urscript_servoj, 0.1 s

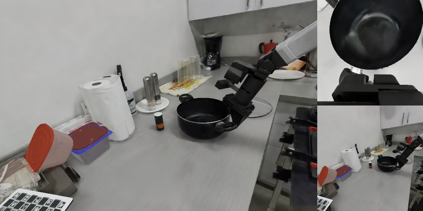R joints 4 86 47 -26 -2 23, 293 43 90, 42 6 -91, -27 -94 -19, 0. Camera 174 592 466, 61 -65 -44, -77 -63 -13
servoj([0.0696, 1.5039, 0.8186, -0.4521, -0.0329, 0.3961])
rq_move(255)

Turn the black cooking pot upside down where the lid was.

servoj([0.1186, 1.5263, 0.8450, -0.4387, 0.0161, 0.5522])
